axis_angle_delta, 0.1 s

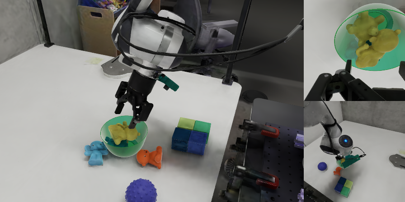R 567 -6 126, 30 37 -88, -85 52 -7, 78. Camera 259 519 640, 31 -75 -59, -93 -38 0

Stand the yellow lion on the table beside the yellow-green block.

position: 0.1 0.1 -0.3; rotation: 0.87 -0.10 0.48 0.2; gripper: 7.8
